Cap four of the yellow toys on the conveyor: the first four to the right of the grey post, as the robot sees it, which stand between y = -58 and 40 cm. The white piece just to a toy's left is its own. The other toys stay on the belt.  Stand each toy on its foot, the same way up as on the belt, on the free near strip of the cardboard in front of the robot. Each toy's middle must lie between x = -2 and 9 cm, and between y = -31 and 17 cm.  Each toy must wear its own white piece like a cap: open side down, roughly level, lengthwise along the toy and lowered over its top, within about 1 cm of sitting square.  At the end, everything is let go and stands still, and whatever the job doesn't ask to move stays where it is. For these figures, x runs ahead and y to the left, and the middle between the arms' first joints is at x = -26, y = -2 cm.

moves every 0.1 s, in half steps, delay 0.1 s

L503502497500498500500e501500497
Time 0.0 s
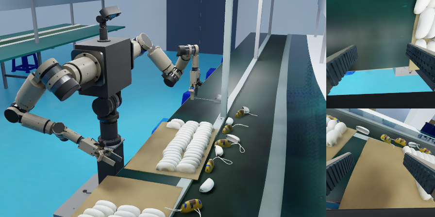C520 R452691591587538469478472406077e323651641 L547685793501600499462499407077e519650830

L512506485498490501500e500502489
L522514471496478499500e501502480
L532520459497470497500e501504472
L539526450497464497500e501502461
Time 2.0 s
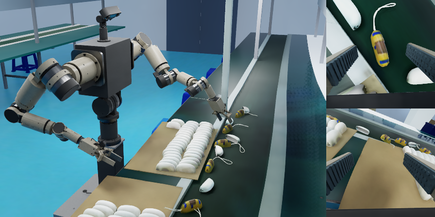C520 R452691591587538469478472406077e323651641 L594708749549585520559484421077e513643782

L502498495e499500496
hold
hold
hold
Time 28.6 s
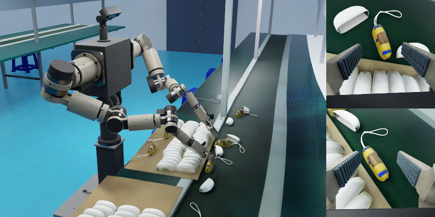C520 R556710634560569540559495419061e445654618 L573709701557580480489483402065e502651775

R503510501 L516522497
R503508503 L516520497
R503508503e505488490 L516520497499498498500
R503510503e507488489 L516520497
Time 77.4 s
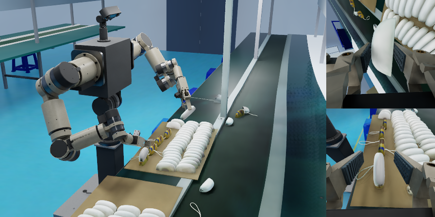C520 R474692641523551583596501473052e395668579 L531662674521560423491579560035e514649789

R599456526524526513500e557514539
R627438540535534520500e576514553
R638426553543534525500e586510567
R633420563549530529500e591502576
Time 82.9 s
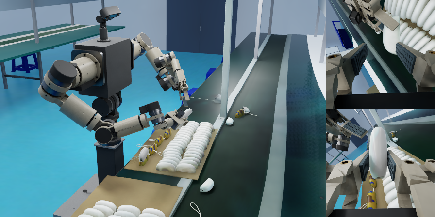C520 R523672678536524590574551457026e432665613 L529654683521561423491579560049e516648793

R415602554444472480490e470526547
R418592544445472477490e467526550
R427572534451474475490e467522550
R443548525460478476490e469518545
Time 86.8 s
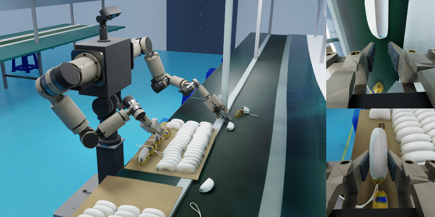C520 R492703694527563573594500466026e413677624 L602716777566571476433570524022e502666840

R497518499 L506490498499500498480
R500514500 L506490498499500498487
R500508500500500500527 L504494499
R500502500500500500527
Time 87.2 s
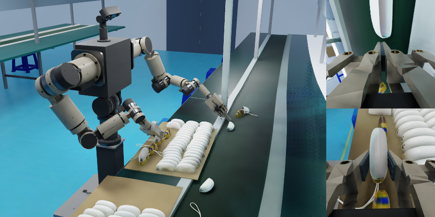C520 R492706694527563573594500465028e411678624 L603714777567570476434571524000e503666840

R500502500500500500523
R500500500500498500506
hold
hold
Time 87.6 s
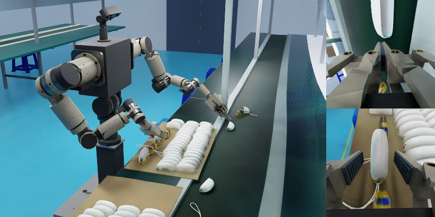C520 R491706694526563573594500466052e411678624 L604714777567570476434571524000e503665840

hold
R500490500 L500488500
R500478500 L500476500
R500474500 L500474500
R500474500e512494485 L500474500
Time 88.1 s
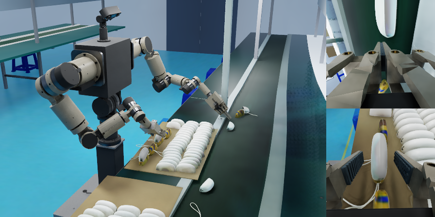C520 R491704694526563573594500466052e412677623 L604711777567570476434571524000e504664840

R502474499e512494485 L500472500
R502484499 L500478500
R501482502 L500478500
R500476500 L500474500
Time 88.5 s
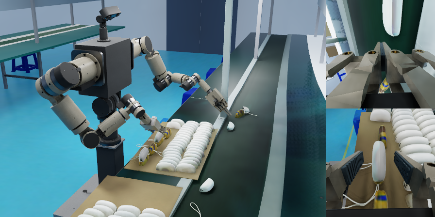C520 R491698694526563573594500466052e415676622 L603705777567570476434571524000e506663841

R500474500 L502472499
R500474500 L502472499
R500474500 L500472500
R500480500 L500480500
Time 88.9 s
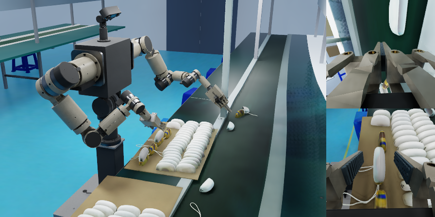C520 R491694694526563573594500466052e417675622 L603700777567570476434571524000e507661841

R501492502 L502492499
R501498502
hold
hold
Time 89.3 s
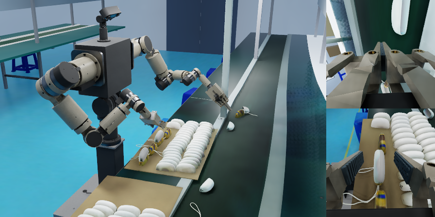C520 R491692694526563573594500466052e418675622 L604698777567570476434571524000e508660841

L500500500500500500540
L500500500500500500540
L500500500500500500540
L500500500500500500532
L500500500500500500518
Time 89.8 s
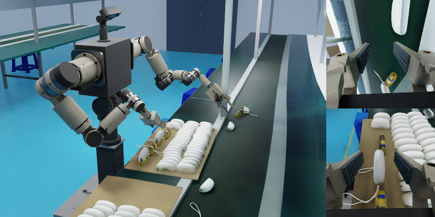C520 R491692694526563573594500466052e418675622 L604698777567570476434571524046e508660841

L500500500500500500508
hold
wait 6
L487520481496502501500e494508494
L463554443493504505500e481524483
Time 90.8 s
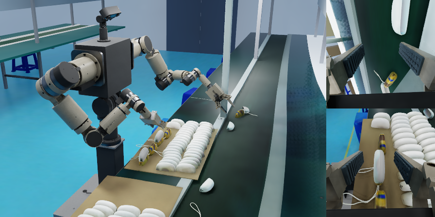C520 R491692694526563573594500466052e418675622 L603699776567570475434571524059e508661841

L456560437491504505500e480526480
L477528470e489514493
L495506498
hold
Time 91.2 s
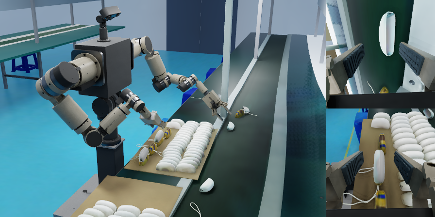C520 R491692694526563573594500466052e418675622 L597707767564571470433571522059e505664839

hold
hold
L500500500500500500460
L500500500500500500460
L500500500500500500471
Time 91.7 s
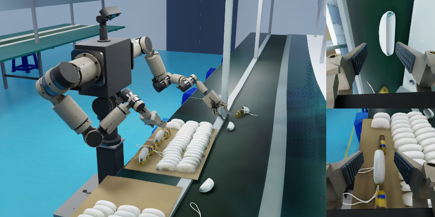C520 R491692694526563573594500466052e418675622 L597707767564571470433571522039e505664839

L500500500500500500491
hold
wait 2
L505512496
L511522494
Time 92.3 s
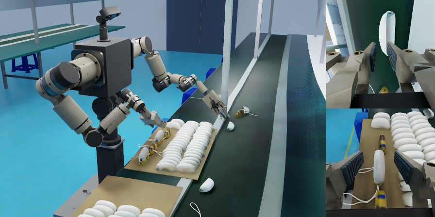C520 R491692694526563573594500466052e418675622 L597707767564571470433571522019e505664839

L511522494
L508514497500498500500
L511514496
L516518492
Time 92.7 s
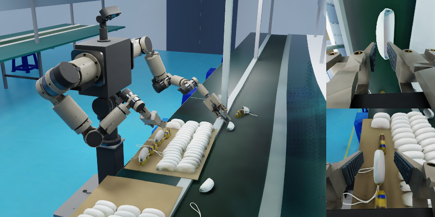C520 R491692694526563573594500466052e418675622 L599712766564571471433571522019e505665836

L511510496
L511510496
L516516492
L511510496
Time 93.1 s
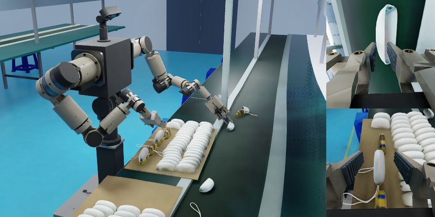C520 R491692694526563573594500466052e418675622 L603716764564571471432571522019e506665834

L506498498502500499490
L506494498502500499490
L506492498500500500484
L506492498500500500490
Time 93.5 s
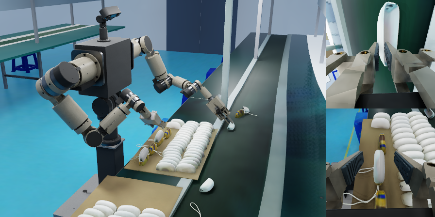C520 R491692694526563573594500466052e418675622 L604715764565571471433571522007e507664832

L504496499
hold
L500488500
L500476500
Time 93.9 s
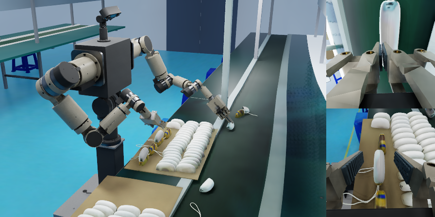C520 R491692694526563573594500466052e418675622 L604714764565571472432570522002e507664832

L502472499
L502472499
L500472500
L500480500
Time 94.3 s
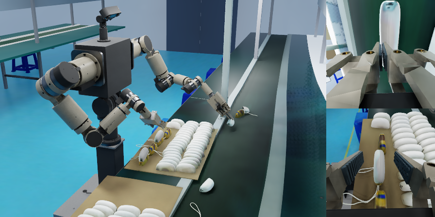C520 R491692694526563573594500466052e418675622 L604708764565571472432570522002e509662833

L502478499
L502474499
L500472500
L500472500
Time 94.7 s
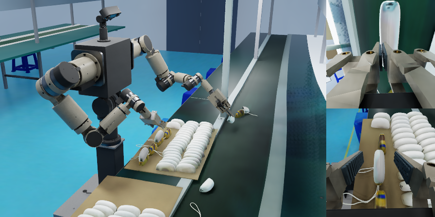C520 R491692694526563573594500466052e418675622 L605703764565571472432570522002e511660833

L502472499
L500478500
L500492500
hold
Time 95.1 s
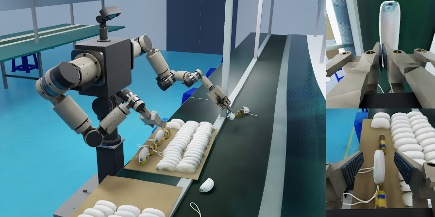C520 R491692694526563573594500466052e418675622 L605698764565571472432570522002e512659833

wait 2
L494502496499500503499e499502496
L476506479492500513499e497508480
L449510452486502526499e493514456
L417508423480508539499e490516436
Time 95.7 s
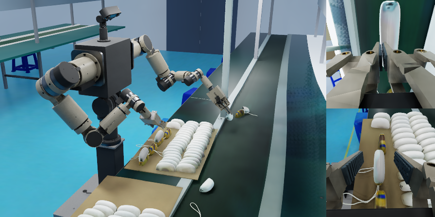C520 R491692694526563573594500466052e418675622 L600699760559575469427566519002e511660829

L384496395474518547499e486516420
L354476376469528549499e481514411
L327450360462540550499e474510403
L316422366459550545499e471502402
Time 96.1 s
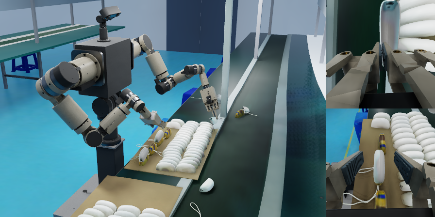C520 R491692694526563573594500466052e418675622 L571697737521581445411539524002e508663812

L316398383455556535499e469496407
L330388410456554526499e468492416
L360394440460546519499e471488430
L395414463467536510499e477490447
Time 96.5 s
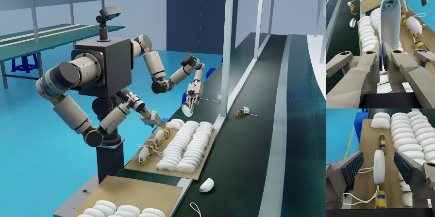C520 R491692694526563573594500466052e418675622 L531675714474559423418528550002e502662793

L440450481480522505499e487492469
L479484495494508502499e496496489
hold
hold
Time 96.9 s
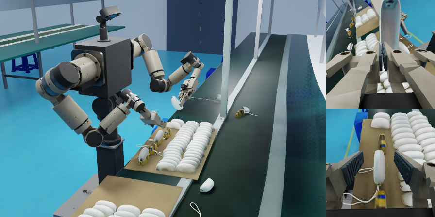C520 R491692694526563573594500466052e418675622 L520666710461548421425532557002e499661787

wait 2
R507500495496500495500e501498497
R530496483487498481500e509494488
R557490469474494463500e518488474
R578478457463490443500e525482463
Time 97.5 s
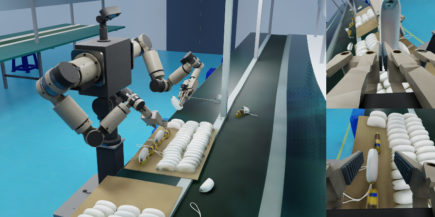C520 R496691691533565568594487468052e420673620 L520666710461548421425532557002e499661787

R591460451452484430500e531476455
R600440452442476421500e539466448
R597418461433470414500e539458443
R582400475424464406500e538454440
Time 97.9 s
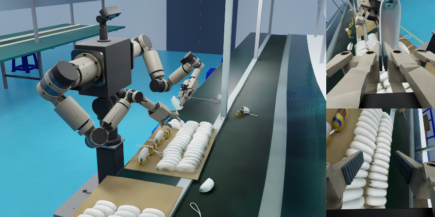C520 R520677680566559547564423506052e427666608 L520666710461548421424532557002e499661787

R559392498420458406500e533450439
R531396521416452407500e532446440
R502412542413448410500e528442441
R475436556415448416500e523442445
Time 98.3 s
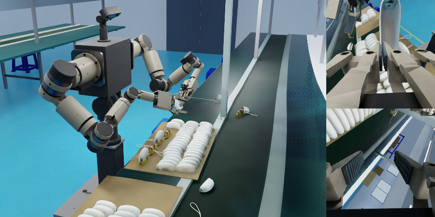C520 R528653685583531546487430570052e434654595 L520666710461548421424532557002e499661787

R453470557418450425500e518444449
R439498556423450432500e513446453
R434522547431454444500e507452461
R437534531441460453500e505458466
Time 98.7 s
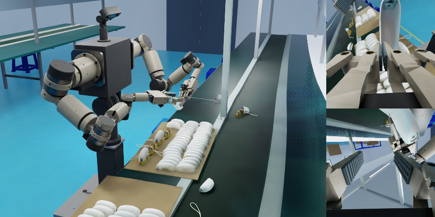C520 R517650696577520561439490579052e437644586 L520666710461548421424532557002e499661787

R442538523452466462500e503466471
R459534510466476476500e500476481
R476522504481486488500e500486489
R492506501494496496500e501496496
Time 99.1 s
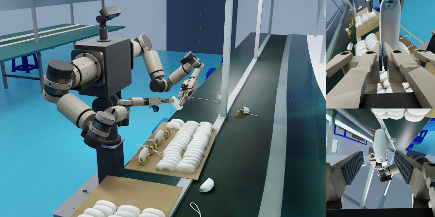C520 R506657700566523571426530560052e438637581 L520666710461548421424532557002e499661787

hold
hold
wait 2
R506502506501498497500e499508504
R521504522503498497500e503520520
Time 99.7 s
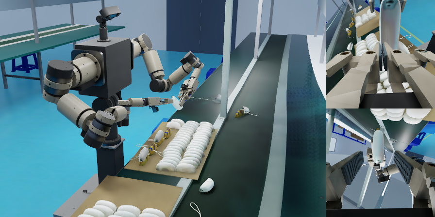C520 R506658701566523572425532558052e438638581 L520666710461548421424532557002e499661787

R534508537505498496500e509530537
R539510543505496496500e507536544
R536514536e504534541
R521510522502500499500e503520527
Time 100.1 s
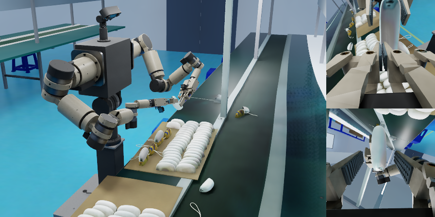C520 R513660708565519574425532558052e439643588 L520666710461548421424532557002e499661787

R506504511e501508510
R501500502
hold
hold
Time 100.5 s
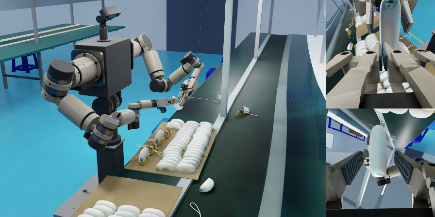C520 R515661710565519574425532558052e440646591 L520666710461548421424532557002e499661787

hold
R500500500500500500460
R500500500500500500460
R500500500500500500460
R500500500500500500475
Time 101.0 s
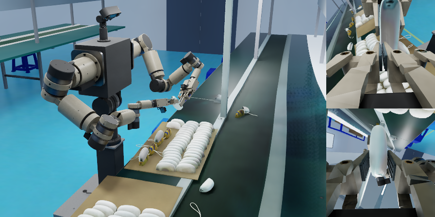C520 R515661710565519574425532558026e440646591 L520666710461548421425532557002e499661787

R500500500500500500475
R500500500501500502475
hold
hold
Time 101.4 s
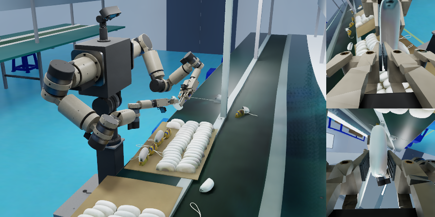C520 R515661710565519574425532558026e440645591 L520666710461548421424532557002e499661787

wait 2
L500500500500500500514
L500500500500500500513
L500500500500500500509
hold
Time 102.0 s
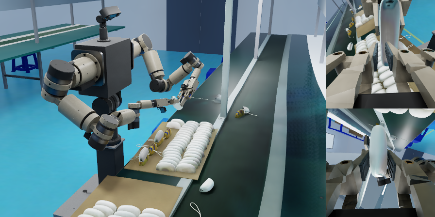C520 R515661710565519574425531558026e440645591 L520666710461548421424532557013e499660787

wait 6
L511488519e512496509
L529464558e534484524
L533460563e535482528
L518480527e517492513
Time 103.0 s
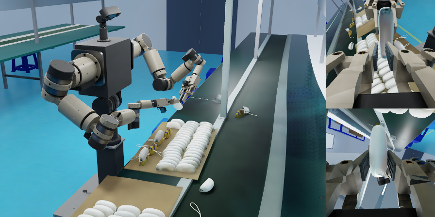C520 R515661710565519574425531558026e440645591 L524660719461548422425532557013e503658790

L504496505
hold
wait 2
R506496498504502501490e496508501
R523486494513508508490e496510508
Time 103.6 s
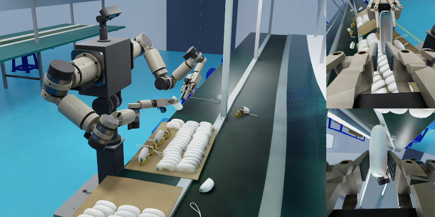C520 R515660710565518574425531559026e440646592 L525660720461548421425532557013e505657791

R545474484524518519490e501510515
R563466473536528530490e502514523
R573466466546534539490e502518529
R579472455555538546490e500522536
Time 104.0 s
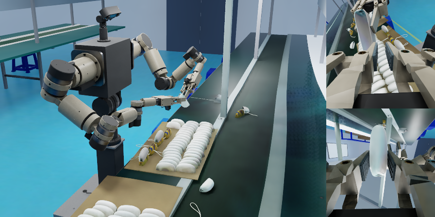C520 R526655705574516565433503575026e440648595 L525660720461548421425532557013e505657791

R582488443564544554490e500524540
R573512438571546562490e497526546
R559538439575546569490e496528548
R539568448578548576490e493526551
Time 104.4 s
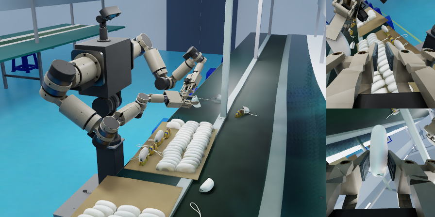C520 R545657690586526545483433572026e439654606 L525660720461548421425532557013e505657791

R513590466580546580490e492526554
R486604490578542582490e487526553
R460612512575538584490e487524553
R435610538571534587490e485522552
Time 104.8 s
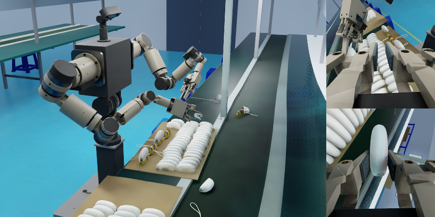C520 R543680687573554541553417517026e437660617 L525660720461548421425532557013e505657791

R415594560566528585490e485518552
R405572572559524577490e483518547
R402554575551518571490e483514542
R409534573542512564490e488510538
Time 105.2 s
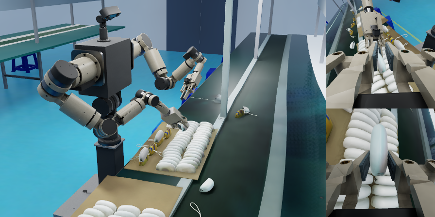C520 R525696700546568557588459477026e434663626 L525660720461548421425532557013e505657791

R423514564533508550490e490506531
R443504548524504536490e491506522
R465502527514502522490e496502512
R489500510505502507490e497502503
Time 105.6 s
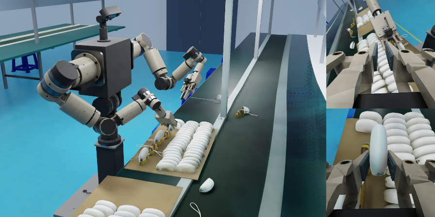C520 R510699712526566570594498467026e432665632 L525660720461548421425532557013e505657791

hold
hold
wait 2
R490506501502498499490
R480512505
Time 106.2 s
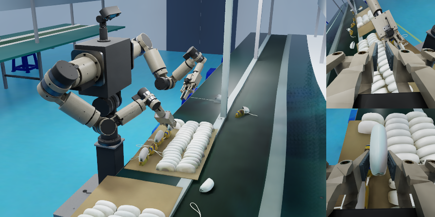C520 R508700713525565571594500467026e431666632 L525660720461548421425532557013e505657791

R477514506
R475514507e488510479
R477514506503498501490e491508474
R484512502
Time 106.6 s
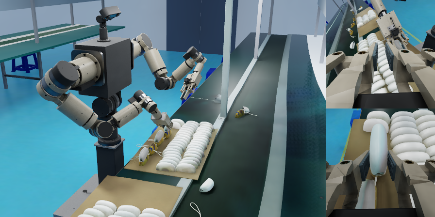C520 R503702714525565572595500468026e428668630 L525660720461548421425532557013e505657791

R494514502
R500520500
R500518500
R498516501
